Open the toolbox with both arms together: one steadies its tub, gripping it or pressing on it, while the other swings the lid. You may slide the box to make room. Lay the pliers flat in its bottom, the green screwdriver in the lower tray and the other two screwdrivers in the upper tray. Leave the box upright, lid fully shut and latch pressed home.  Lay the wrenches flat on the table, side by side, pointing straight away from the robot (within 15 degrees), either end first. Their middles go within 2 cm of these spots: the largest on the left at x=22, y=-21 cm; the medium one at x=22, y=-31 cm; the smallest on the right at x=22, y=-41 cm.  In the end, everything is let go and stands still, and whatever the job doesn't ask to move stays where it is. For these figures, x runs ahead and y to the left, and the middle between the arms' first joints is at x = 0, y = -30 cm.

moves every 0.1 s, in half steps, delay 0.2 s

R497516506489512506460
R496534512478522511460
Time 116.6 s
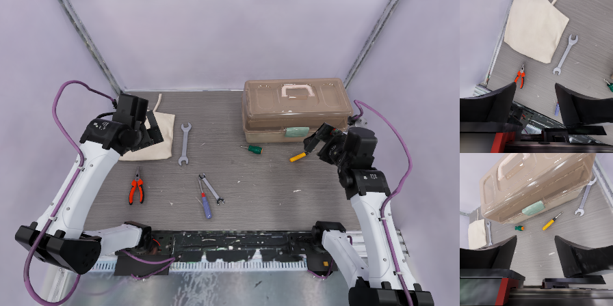C561 R571663351498551586589539478090 L423657351468575558590506542091

R494560521463542514469
R495572528455558513495
R500576535457574505500
R506576535462584496500
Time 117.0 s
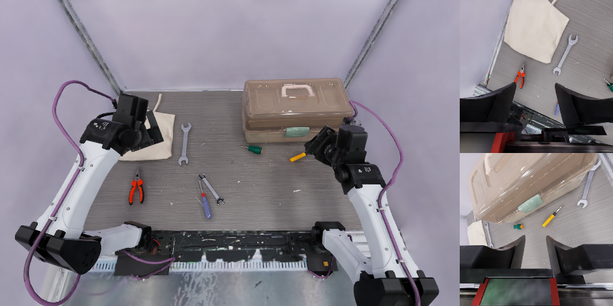C561 R568670352502562578585540466049 L423657351468575558590506542091

R513574534477588482500
R518572537487588469500
R520568536499580459500
R522562538508572451500
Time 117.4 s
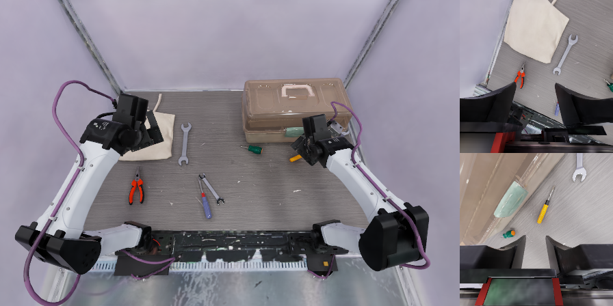C561 R564687358524580555569525432048 L423657351468575558590506542091

R525540532518558452500
R526522529524544455500
R529496519522530467500
R528478515518518475500
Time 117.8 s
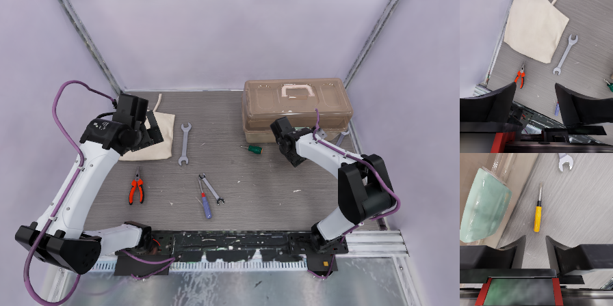C561 R563702362552575540550511414048 L423657351468575558590506542091

R524470512513512482500
R519472507509506485500
R517476505505504485500
R516478503502502486500
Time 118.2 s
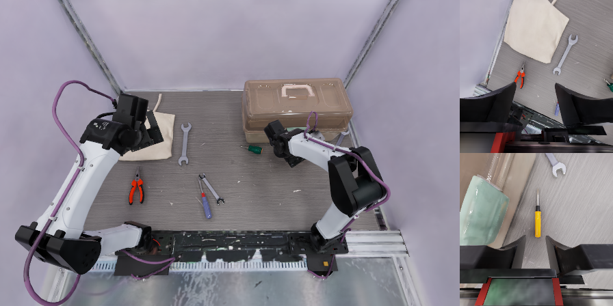C561 R564703364561569540543514411048 L423657351468575558590506542091

R516480503502502486500
R516480503502502486500
R516480503502502486500
R516480503502502486500
R516480503502502486500
R516480503502502486500
R514482502502502488500
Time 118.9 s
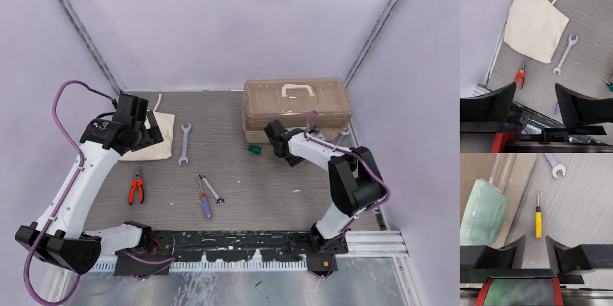C561 R564703364561568540542514411048 L423657351468575558590506542091

R510488500502500490500
R507496497499500494500
R503500496
R501500496
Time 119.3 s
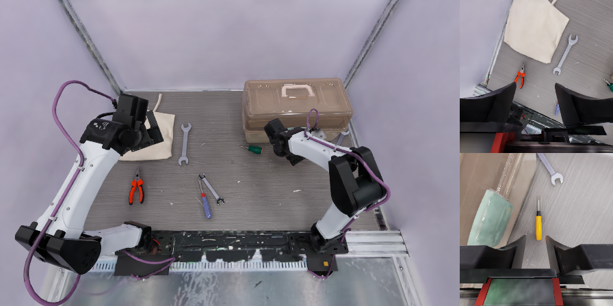C561 R566701365564565540542514410048 L423657351468575558590506542091

hold
hold
hold
hold
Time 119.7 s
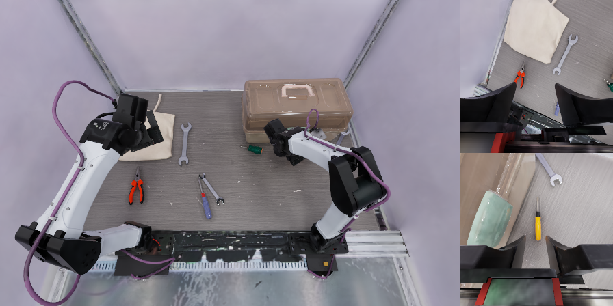C561 R566701364565565540542513410048 L423657351468575558590506542091

R521534497496500497500
R543566497494500497500
R547578500494500499500
R545576499492500499500
R525554510
R512542514501496506500
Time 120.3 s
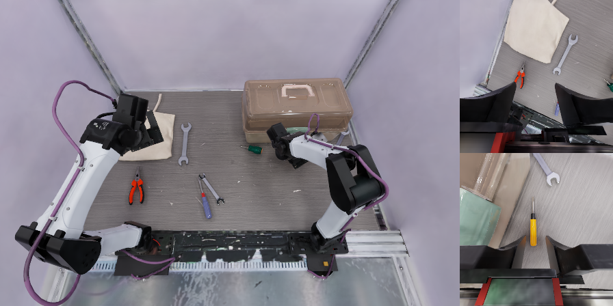C561 R571708363567564538542510410048 L423657351468575558590506542091

R513542508501496506500
R515544505499498506500
R510548500497498506500
R505548497497496506500
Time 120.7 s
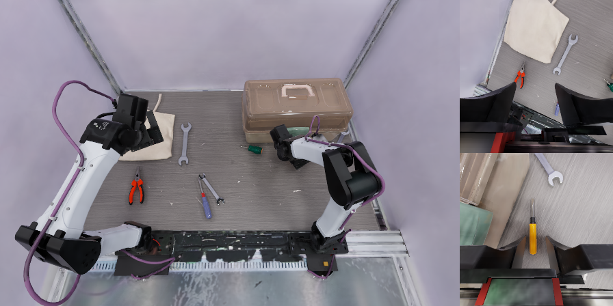C561 R573712365567564539542510410048 L423657351468575558590506542091

R503540494497496508500
R502540490495498507500
R502540486492498509460
R501542484492500511460
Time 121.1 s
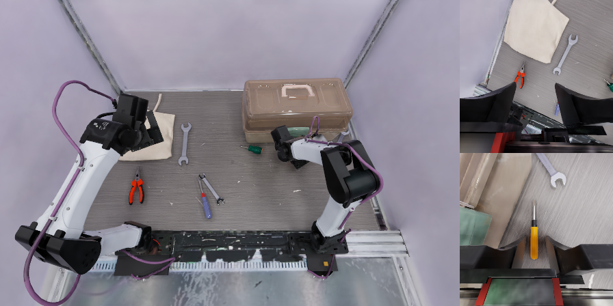C561 R574713367567562541543512411048 L423657351468575558590506542091

R501540484492500511465
R499538484492500511484
R499540484492500511484
R499540484492500511484
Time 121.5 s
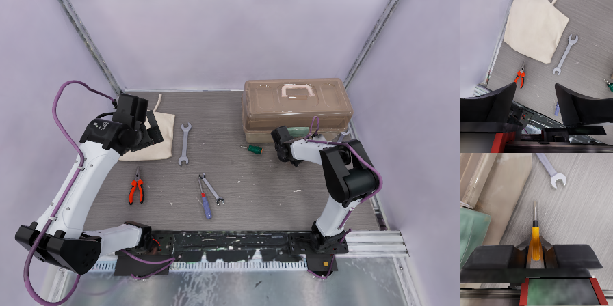C561 R574714367568561541544511411017 L423657351468575558590506542091

R499540484492500511490
R499540484492500511490
R499540484492500511490
R499540484492500511490
R499540484492500511490
R499540484492500511490
R499540484492500511490
R499540484492500511490
R482484485499500506490
R464430484504500501490
R492432436497500504490
R525438395493502507490
R579464363497504508490
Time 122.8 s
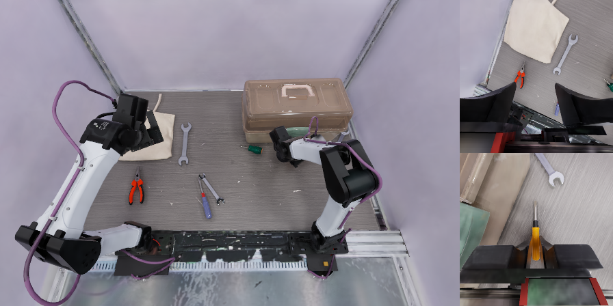C561 R572712366568562540544510411017 L423657351468575558590506542091

R606498349494504509490
R599520366494500509490
R578524397498494510490
R547540449498490510490
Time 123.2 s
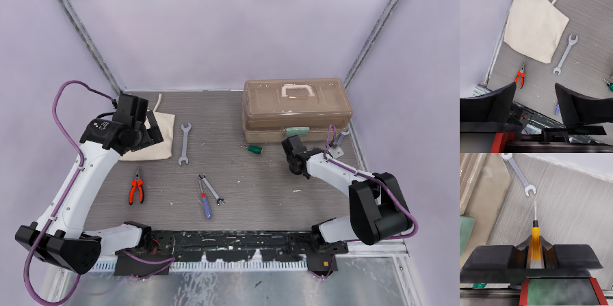C561 R583704346568562539541512409017 L423657351468575558590506542091

R532558481493488507490
R513560504493488507490
R504552515497488508490
R500534524505490509490
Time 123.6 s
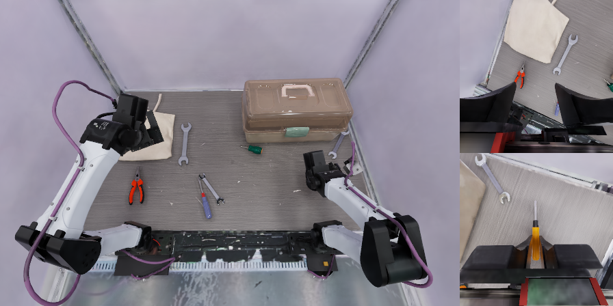C561 R593708335568564536539510409017 L423657351468575558590506542091

R501522531511492508490
R501520531511494506490
R501520529509494506490
R498518522507496505490
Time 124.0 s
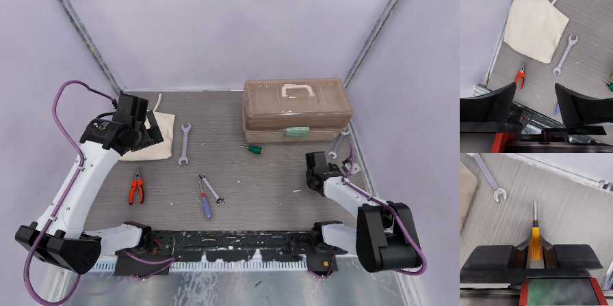C561 R595712338567564537541509409017 L423657351468575558590506542091

R498514514507496505490
R494510509507496507490
R495510505505496507490
R496510501503496507490
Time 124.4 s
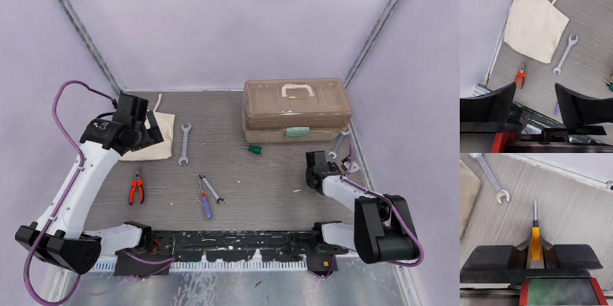C561 R595713340567563538542510410017 L423657351468575558590506542091

R496512501503496507490
R496512501503496507490
R496512501503496507490
R496512499503496507490
R496512499503496507490
R496510499501496506490
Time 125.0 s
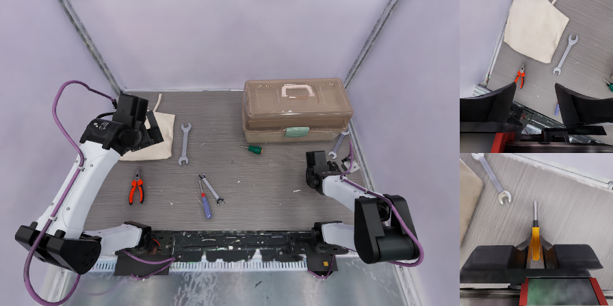C561 R595713341567563539542511410017 L423657351468575558590506542091

R496506501501496504490
R496506499
R496506499
R496508499
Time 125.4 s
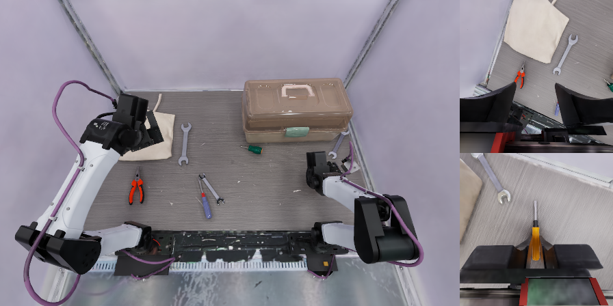C561 R595714341567563539542511410017 L423657351468575558590506542091

R496508499
R496506499503498505490
R496508499501498504490
R496508499501498504490
R496506499501498504490
R496506499503498505490
R496506499503498505490
R496508499
R496508499501498504490
R496506499
R496506499501498504515
R496506499501498504515
R496508499501498504514
R496508497
R496508497
R496508497
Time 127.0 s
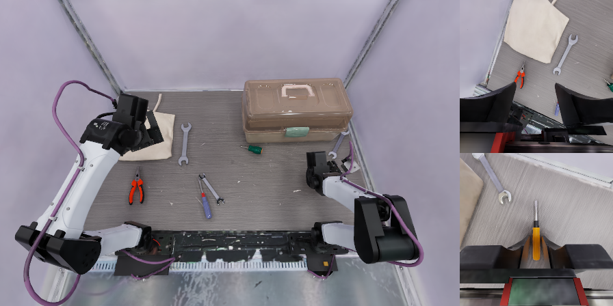C561 R595714341567563540542512410030 L423657351468575558590506542091

R496508497
R484482489
R471454481501498506500
R453430480495490507500
R441410488493482507500
R435430502478464509500
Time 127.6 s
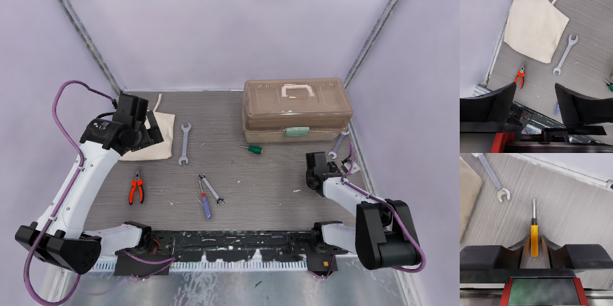C561 R593711339565564540543512411030 L423657351468575558590506542091

R432458505462448508500
R427478514456430509500
R417484523454416509500
R410482532460406508500
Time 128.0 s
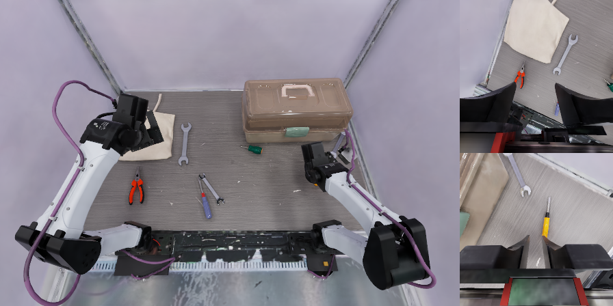C561 R584699342556568547557510418030 L423657351468575558590506542091

R407480537466400507500
R404482539473396506500
R404484541479394505500
R404486543487392504522
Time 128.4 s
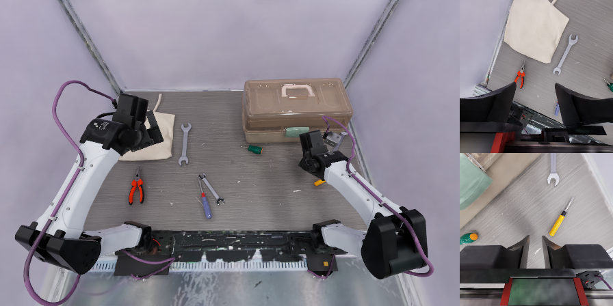C561 R574696347535579551584499445030 L423657351468575558590506542091

R403484549495392505522
R402484557505392505516
R399482562513392506500
R396484564521390508500
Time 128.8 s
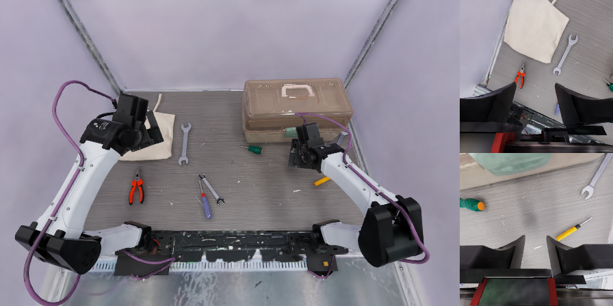C561 R564697351510585552599495489052 L423657351468575558590506542091

R396486566525390508500
R396486568533392507500
R393486570539392508500
R394484568545394509500
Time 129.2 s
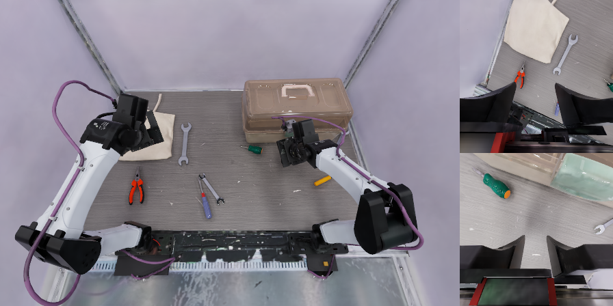C561 R553699357485585551594495535052 L423657351468575558590506542091

R394486566549394510500
R397486562553400511500
R399486558555404513500
R409482548550418514500
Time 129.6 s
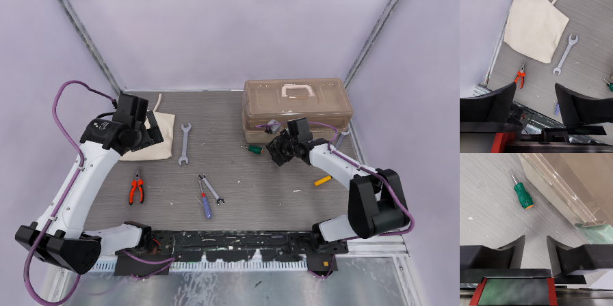C561 R543702364462578549569489571052 L423657351468575558590506542091

R421480538544430513500
R439478525533450511500
R453476515524466512500
R462476508516476511500
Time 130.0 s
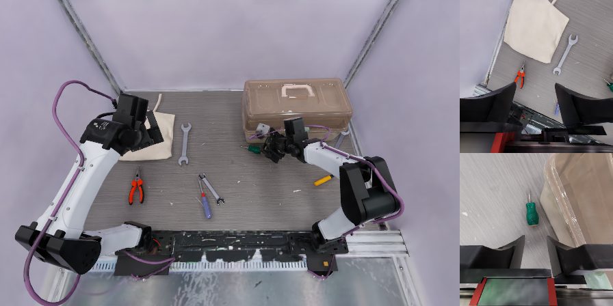C561 R534704370445570546542476587052 L423657351468575558590506542091

R467478505512482512500
R469482501508484511500
R471482501506486511500
R472484499506488511500
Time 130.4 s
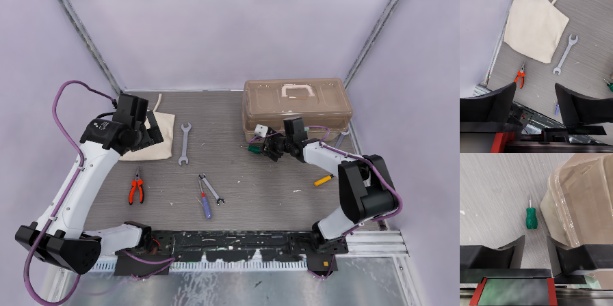C561 R533703372441567545536472589052 L423657351468575558590506542091

R471484501506488511500
R474484500506488511500
R474484500506488511500
R474484500506488511500
R474484500504488511500
R474484500504488511500
R474486500504488511500
R474484500504488511500
R474484500504488511500
R474484500504488511500
R474486500504488511500
R474486500504488511500
R476486500505490509500
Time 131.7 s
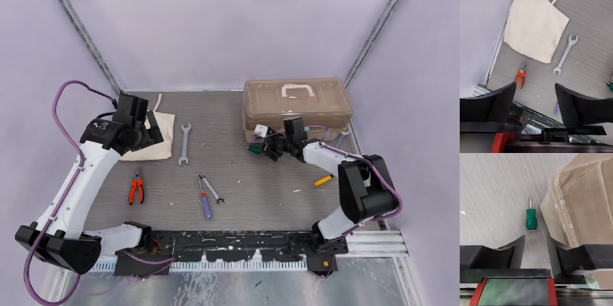C561 R532703372440566545535471589052 L423657351468575558590506542091

R479486503505492509500
R479486503505492507500
R479486503505492507500
R479486503505492507500
R481486503505492507500
R481486503505492507500
R483488503505494507500
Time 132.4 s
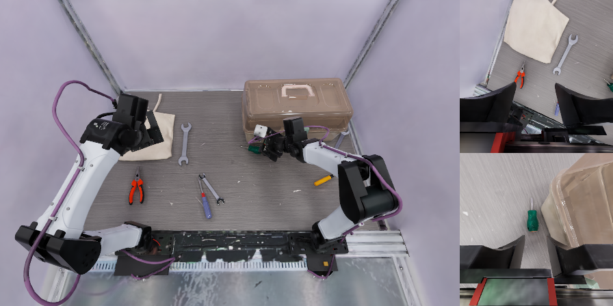C561 R531702371439566544534472589052 L423657351468575558590506542091

R485488504505494507500
R485490504505494507500
R486490502503494507500
R466504509505492509500
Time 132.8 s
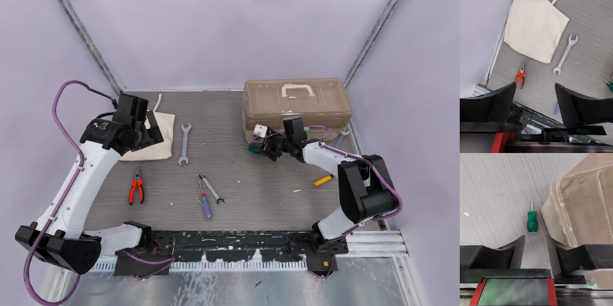C561 R531702372438565544534471590052 L423657351468575558590506542091

R444518517504488511500
R433522526506486513500
R434516532508488513500
R447498536512492514500
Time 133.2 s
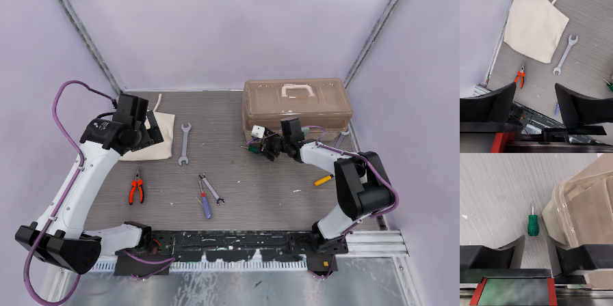C561 R527705372436564542531471591052 L423657351468575558590506542091

R459488538514496512500
R468492533513500510500
R473500528509502508500
R481516515503502505500
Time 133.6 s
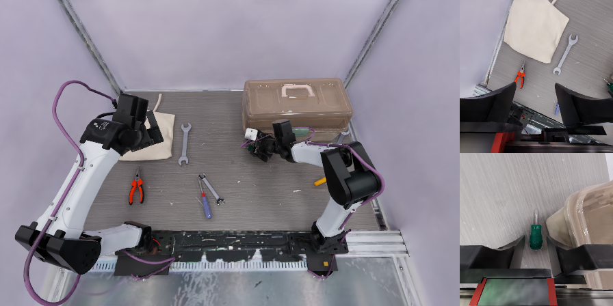C561 R522710375434562541529470591052 L423657351468575558590506542091

R491530503500502502500
R498520502
R500520498
R503522492496504499460
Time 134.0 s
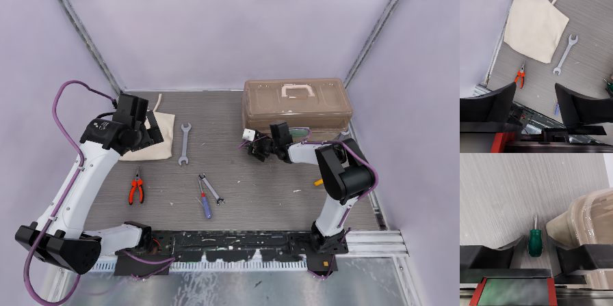C561 R519712377432560542529469591052 L423657351468575558590506542091

R503522492496504499460
R504522490496504499460
R504520488494502499469
R504520487494502499469
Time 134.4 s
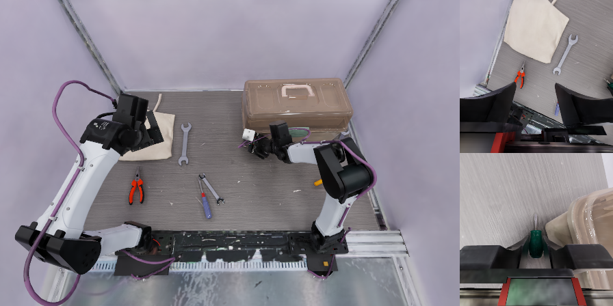C561 R519713378432560543529468590032 L423657351468575558590506542091

R504522487492502499469
R504522487492502499490
R505522485492502499490
R503522484492502499490
R502522486492502499490
R504522487492502499490
R504522487492502499490
R505522485492502499490
R505522485492502499490
R505522485492502499490
R505522485492502499490
R505522485492502499490
R503522484492502499490
R505522485492502499490
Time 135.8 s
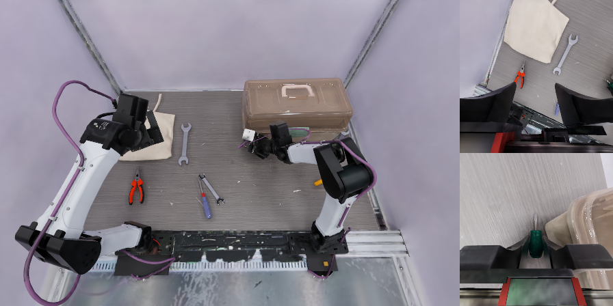C561 R519713378432559543529468590032 L423657351468575558590506542091

R505520485492502499490
R520482477496500501490
R537442470499498504490
R562432443498498502490
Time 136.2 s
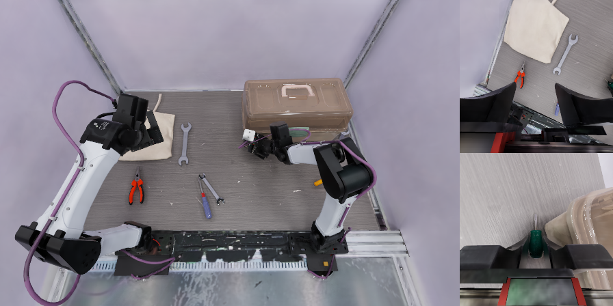C561 R519713378432558544530467590032 L423657351468575558590506542091

R576420429500496500490
R589430415502496498490
R594452398503494496490
R599476380498494498490
